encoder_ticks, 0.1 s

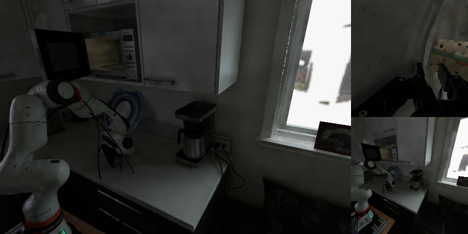R joints 39 25 -34 -131 107 120 -61, 559 205 24, 34 78 -52, 13 51 85, 26. Camera -235 -739 710, 82 45 -36, 47 -88 -2
2491,2337,1666,552,3265,3414,1352,26

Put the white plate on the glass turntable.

2487,2313,1666,529,3261,3400,1390,26
